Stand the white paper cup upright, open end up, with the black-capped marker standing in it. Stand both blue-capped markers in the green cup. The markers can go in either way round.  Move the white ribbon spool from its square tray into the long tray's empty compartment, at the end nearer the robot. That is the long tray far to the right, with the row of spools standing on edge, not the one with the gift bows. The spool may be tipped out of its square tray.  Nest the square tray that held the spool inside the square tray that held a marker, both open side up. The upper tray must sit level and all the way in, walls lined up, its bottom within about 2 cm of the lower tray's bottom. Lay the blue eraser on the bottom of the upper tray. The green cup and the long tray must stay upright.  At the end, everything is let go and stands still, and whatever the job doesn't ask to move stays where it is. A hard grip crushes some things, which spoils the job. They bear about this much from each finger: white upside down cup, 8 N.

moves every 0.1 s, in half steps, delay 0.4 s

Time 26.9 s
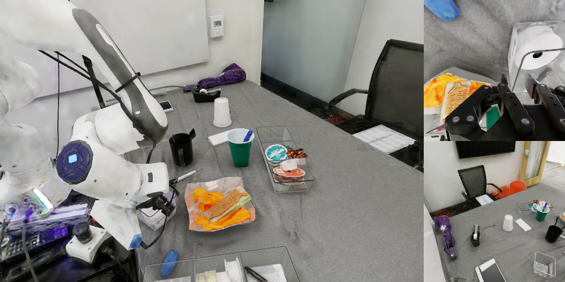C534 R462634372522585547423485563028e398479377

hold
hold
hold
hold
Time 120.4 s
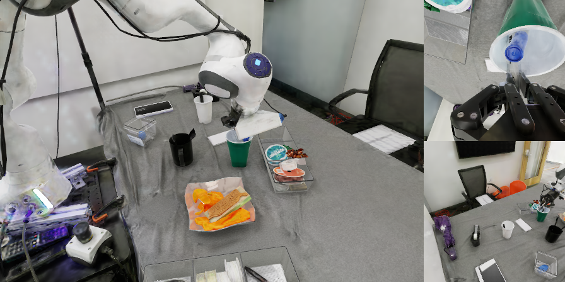C534 R517618445492582557405511472013e425497391

hold
hold
hold
R498498497
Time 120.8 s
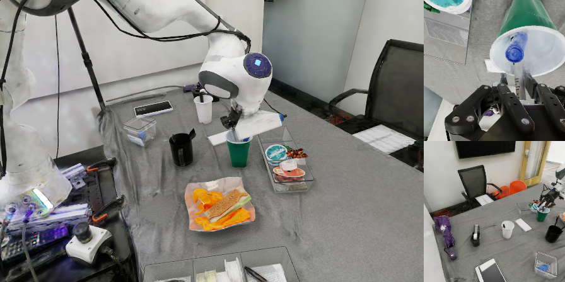C534 R517618445492582557405511472030e425497391

R498498497
R498498497
hold
hold
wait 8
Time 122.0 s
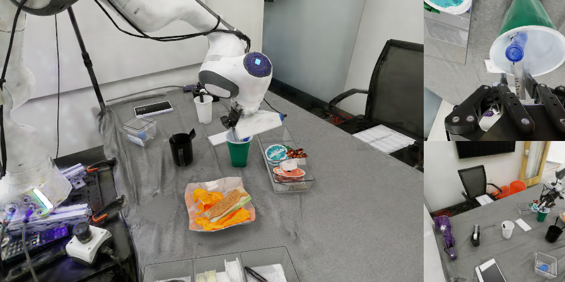C534 R517618445492582557405510472030e425497391

R499474491
R501448480
R504416471
R505392465
R504376471502500499534
R505370479502500499534
R505384489502500499540
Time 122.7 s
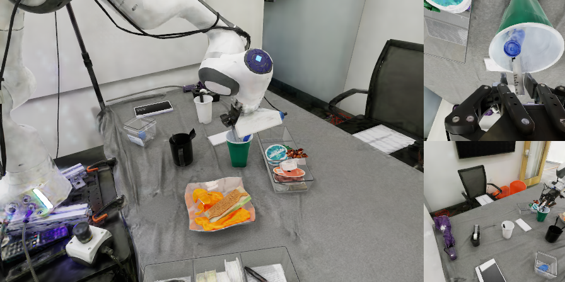C534 R516613444491582556405510471030e422495391

R505398497502500499540
R504438499502500499534
R506472498502500499525
R508496497503500501517
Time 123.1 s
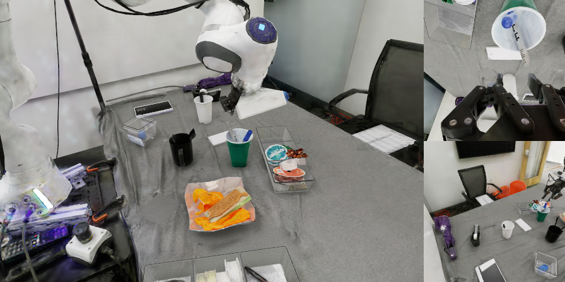C534 R516597440492582556405510471046e416489390

R509506496503500501508
R511506498
R512506499
R510506500
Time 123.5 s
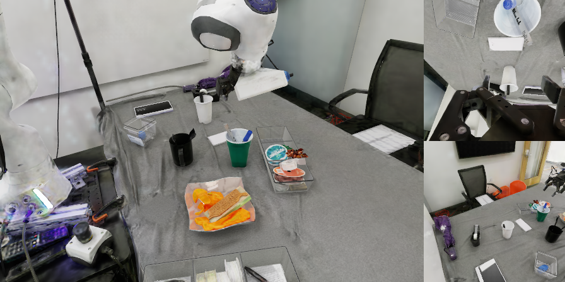C534 R516586440492582556405510471084e411486390

R509506503
R509504506
R509500506
R509498506
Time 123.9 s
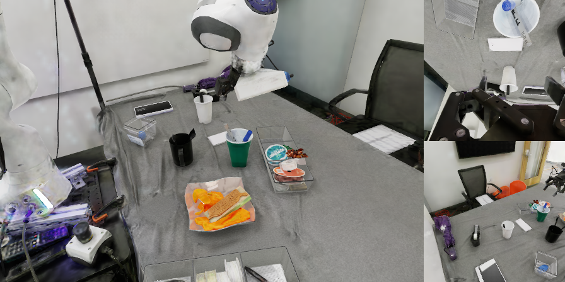C534 R516586439492582556405510472084e411486390

R505496504
hold
hold
hold
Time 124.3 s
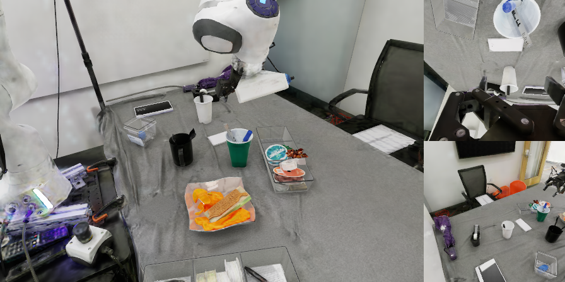C534 R517587439492582557405510472084e412486389

hold
hold
hold
hold
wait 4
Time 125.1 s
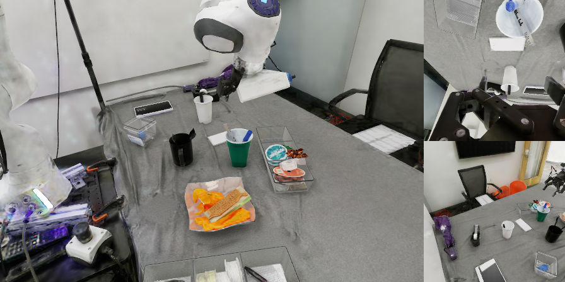C534 R517586440492582557405510472084e413487389

hold
hold
hold
hold
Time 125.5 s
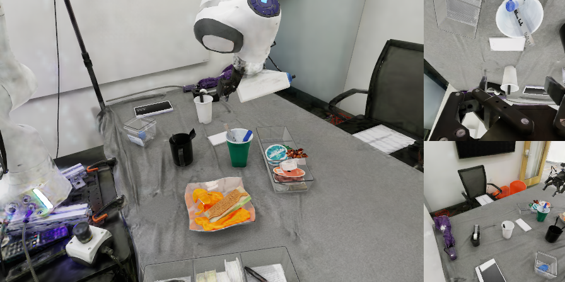C534 R517586440492582557405511471084e413487389

done
